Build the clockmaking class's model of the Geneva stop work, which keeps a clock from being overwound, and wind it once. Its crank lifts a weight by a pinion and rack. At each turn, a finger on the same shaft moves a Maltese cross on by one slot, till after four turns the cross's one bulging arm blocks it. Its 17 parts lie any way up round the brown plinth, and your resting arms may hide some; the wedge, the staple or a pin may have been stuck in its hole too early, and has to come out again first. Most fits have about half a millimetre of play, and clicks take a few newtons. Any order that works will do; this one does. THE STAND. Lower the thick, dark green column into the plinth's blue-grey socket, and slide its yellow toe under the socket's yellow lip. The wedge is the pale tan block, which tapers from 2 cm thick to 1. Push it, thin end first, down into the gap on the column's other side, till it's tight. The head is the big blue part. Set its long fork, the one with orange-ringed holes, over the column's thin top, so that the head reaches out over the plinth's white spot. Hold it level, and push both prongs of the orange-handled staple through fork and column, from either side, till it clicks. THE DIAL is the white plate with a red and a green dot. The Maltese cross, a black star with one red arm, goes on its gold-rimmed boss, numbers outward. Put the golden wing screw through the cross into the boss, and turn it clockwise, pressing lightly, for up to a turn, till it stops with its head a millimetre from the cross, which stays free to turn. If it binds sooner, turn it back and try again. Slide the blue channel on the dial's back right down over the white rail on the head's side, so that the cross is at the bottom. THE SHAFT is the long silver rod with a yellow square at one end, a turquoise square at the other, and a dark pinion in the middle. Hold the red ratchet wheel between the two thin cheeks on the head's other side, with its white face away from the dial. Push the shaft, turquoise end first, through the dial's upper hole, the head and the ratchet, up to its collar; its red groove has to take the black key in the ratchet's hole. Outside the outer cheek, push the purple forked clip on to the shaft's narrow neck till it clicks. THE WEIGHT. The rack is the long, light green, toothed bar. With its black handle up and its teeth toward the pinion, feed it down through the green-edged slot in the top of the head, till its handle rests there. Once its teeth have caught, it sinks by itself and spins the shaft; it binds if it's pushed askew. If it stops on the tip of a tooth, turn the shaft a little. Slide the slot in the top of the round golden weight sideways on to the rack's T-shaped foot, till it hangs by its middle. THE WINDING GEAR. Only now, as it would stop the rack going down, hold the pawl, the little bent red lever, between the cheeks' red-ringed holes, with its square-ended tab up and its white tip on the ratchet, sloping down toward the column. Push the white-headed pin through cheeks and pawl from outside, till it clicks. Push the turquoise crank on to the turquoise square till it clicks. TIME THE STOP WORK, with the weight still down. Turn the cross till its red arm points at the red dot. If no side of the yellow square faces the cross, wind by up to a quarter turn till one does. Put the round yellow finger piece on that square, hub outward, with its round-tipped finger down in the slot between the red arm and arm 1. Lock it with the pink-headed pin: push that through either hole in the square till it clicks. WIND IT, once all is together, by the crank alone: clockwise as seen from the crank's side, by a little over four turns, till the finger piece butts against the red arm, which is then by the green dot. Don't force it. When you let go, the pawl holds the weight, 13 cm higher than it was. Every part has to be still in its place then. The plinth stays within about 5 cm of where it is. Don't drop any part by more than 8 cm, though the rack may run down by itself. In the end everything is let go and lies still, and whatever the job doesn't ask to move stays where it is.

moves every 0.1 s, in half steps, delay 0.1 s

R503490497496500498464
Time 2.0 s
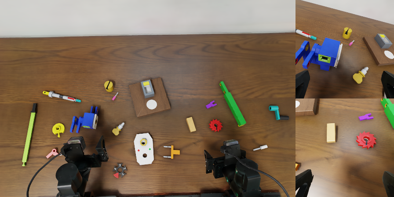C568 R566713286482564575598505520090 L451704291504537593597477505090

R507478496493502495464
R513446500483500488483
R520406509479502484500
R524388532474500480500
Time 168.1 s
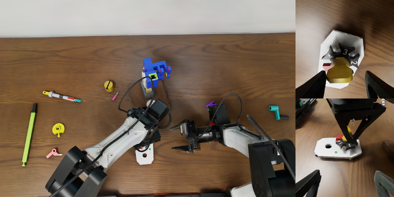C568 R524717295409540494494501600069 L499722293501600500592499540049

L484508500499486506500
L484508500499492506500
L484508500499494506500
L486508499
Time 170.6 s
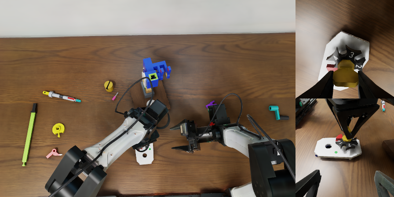C568 R524717295409540494494501600069 L497723292499600500591501542029

L500502500500574500490
L499502498500590500490
L499502498498600501490
L499502498498612501490
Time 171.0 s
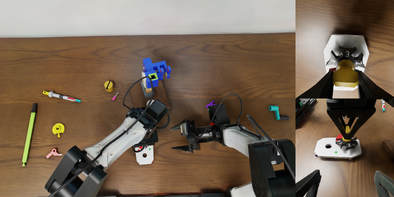C568 R524717295409540494494501600069 L497723293499600500599501511029

L500504500498618501490
L502504499498626501490
L502504499498632501490
L500504500498634501490
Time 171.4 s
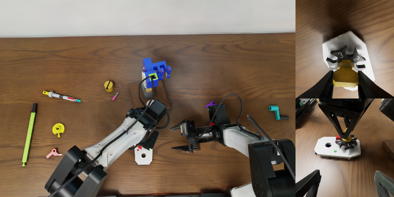C568 R524717295409540494494501600069 L497723293499600501586501449029

L502506499498636501490
L502506499498634501490
L502506499498634501490
L502506499498628501490
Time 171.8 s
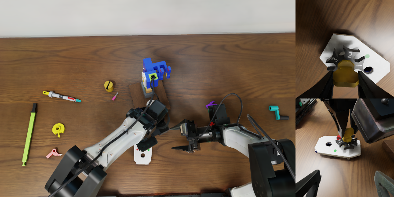C568 R524717295409540494494501600069 L497724294500600501545501411029

L502506499497622503490
L502506496497612503490
L502506496497604503490
L502506496497592503490
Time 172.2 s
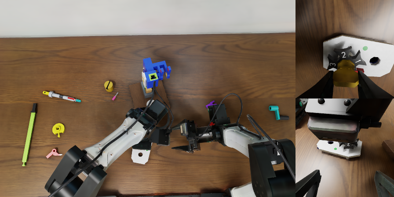C568 R524717295409540494494501600069 L497724295500600502489502401029

L501506494496582501490
L502506493496558501490
L502506493496536501490
L502506490494520502490
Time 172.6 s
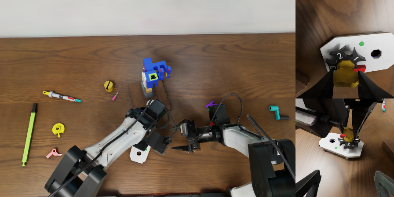C568 R524717295409540494494501600069 L497724296500600503455503411029

L501506489494512502490
L502506490496508501490
L504506492496506501490
L502506493496504501490
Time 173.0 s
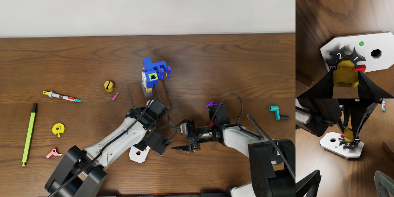C568 R524717295409540494494501600069 L497724296500600503451503413029

L502506493
L501506494
L501506494
L501506494
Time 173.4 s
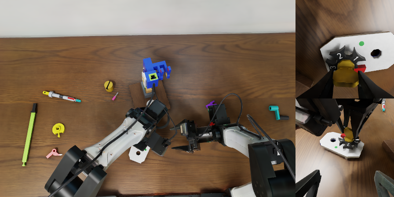C568 R524717295409540494494501600069 L497724296500600503450503414029

L501506494
L501506494
L501506494
L501506494
L501506494
L501506494
L501506494496500501526
L501506494496500501526
L502504496497500500521
L507490502
L507486505503500495500
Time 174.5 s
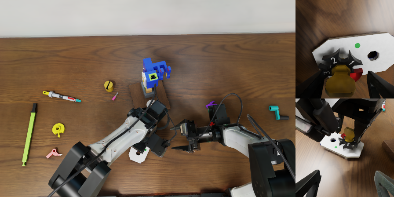C568 R524717295409540494494501600069 L496726294498600499449498414054

L507486505503500495500
L507486505505500496500
L505486506505500496500
L505488506
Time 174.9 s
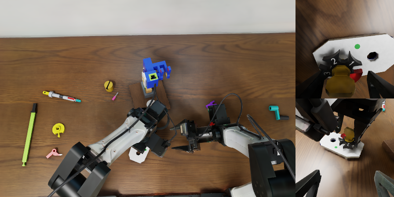C568 R524717295409540494494501600069 L497726294499600499449498414054

L504492505
L503496503
L503498503
L503498503
L503498503
hold
L503498503
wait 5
R501500502500500500520 L500496503
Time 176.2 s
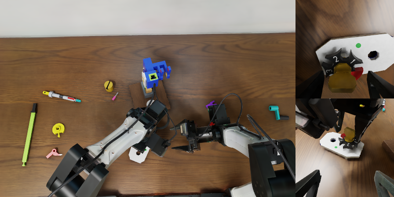C568 R524717295409540494494501600069 L497725295500600500449500414054

R501500502500500500520 L497496503500498500500
R501500502498500501509 L497492503
L497488503
L497482503
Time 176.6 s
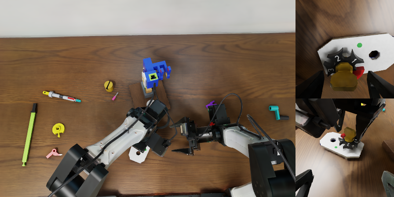C568 R524717295409540494494501600088 L497724295500600500449500414054

L497476503
L498468501
L498462501
R495486504497500500500 L491442508499490493500
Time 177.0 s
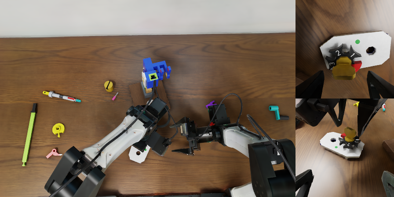C568 R524717295409541494494501600088 L497720295500600500449500414054

R491470505493500498500 L485426513498482488500
R483460511477504488500 L471408521496462473500
R473454514464510478500 L459400529495446463500
R467466517452516467500 L455402527493436454500
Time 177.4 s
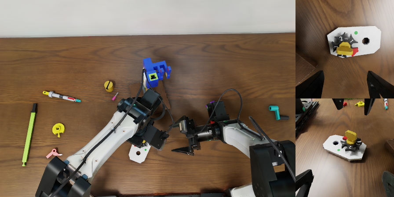C568 R522713295411543489494514599088 L492704298510600500463504407054

R469480513443522459500 L459404523492434449500
R471496508439530451500 L462410520491436448500
R472504507440534448500 L462410520491436445500
R474510506440540446500 L462410520494436443500
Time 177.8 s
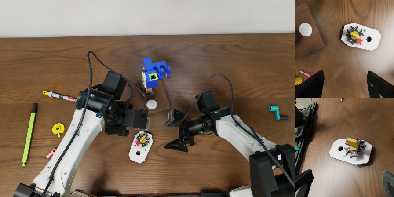C568 R517710296419555481505539592088 L484690302531595506495508400054

R474514506443544443500 L464406522497436440500
R477522503445548439500 L461404522499440439500
R477524503448552439500 L461402522501440438500
R478524505454556437500 L455400524502442436500
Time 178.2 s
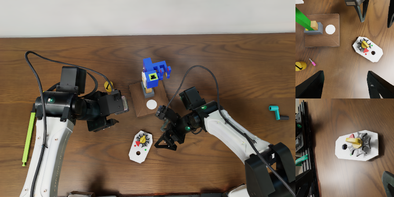C568 R511711294434571474536559572088 L473673306553581526535507407054

R481524505458560436500 L452396524505444434500
R481524505465564435500 L445390524510448433500
R481524505471566436500 L441386525513450430500
R481524505479570437500 L433386526517456432500
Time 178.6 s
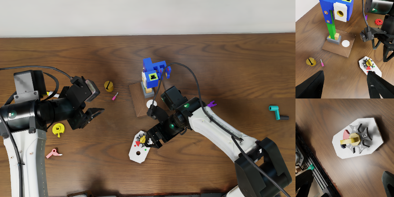C568 R506714292452583472569555547088 L462657310562560550564498423054

R481524505485572437500 L431388520518460431500
R481524505491576438500 L446412513514472442500
R481524508497580440500 L463434505508484452500
R479524509507582442500 L484462503501494466500
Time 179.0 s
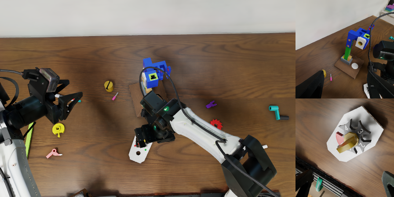C568 R502716290469592475590537522088 L452644313563538567576489436054

R479522509514584445500 L491480505499498480500
R479526509519582451500 L494492505498500488500
R479528512526582456500 L489498506498498491500
R487530516526568466500 L489502506499498493500
